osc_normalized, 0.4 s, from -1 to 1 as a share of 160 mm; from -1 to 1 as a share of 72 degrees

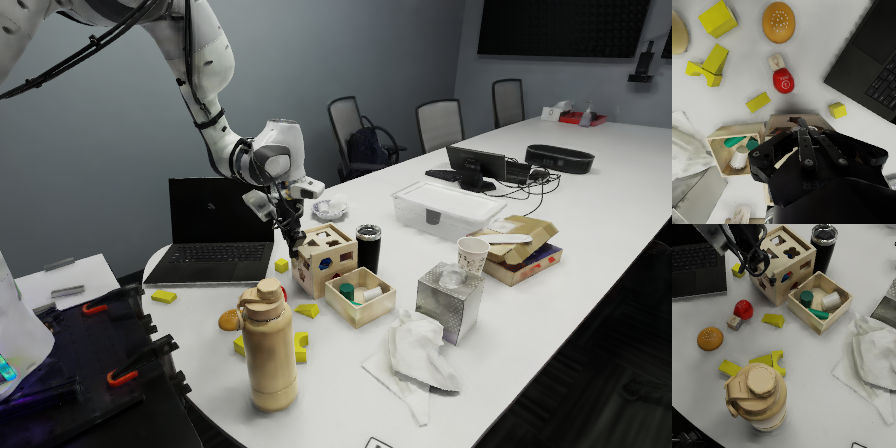R 587 79 119, 0 -2 -100, 18 98 -2, 0. Camera 124 -655 630, 57 69 -44, 76 -64 -1

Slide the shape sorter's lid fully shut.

[0.009, -0.004, 0.000, 0.000, 0.000, 0.000, 1.00]
